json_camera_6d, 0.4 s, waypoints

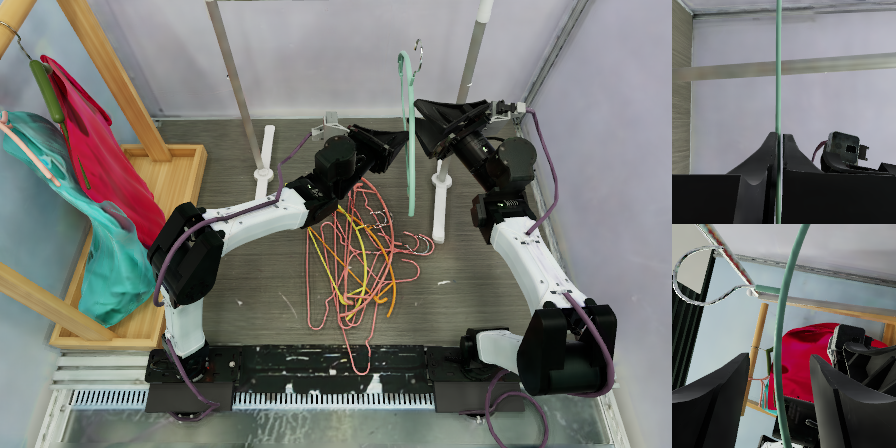R 148 -199 728, -57 -79 21, -7 30 95, 48. L 136 -180 829, 59 -69 42, 6 -48 -88, 4. Camera 941, -1 -49 -87
{"right": {"position": [0.148, -0.199, 0.728], "rotation": [0.818, -0.529, 0.226, -0.071, 0.297, 0.952], "gripper": 0.048}, "left": {"position": [0.136, -0.180, 0.829], "rotation": [-0.805, -0.540, 0.245, 0.055, -0.479, -0.876], "gripper": 0.004}}

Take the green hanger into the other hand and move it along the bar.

{"right": {"position": [0.135, -0.200, 0.723], "rotation": [0.830, -0.516, 0.214, -0.065, 0.290, 0.955], "gripper": 0.048}, "left": {"position": [0.136, -0.180, 0.829], "rotation": [-0.803, -0.542, 0.247, 0.053, -0.478, -0.877], "gripper": 0.000}}
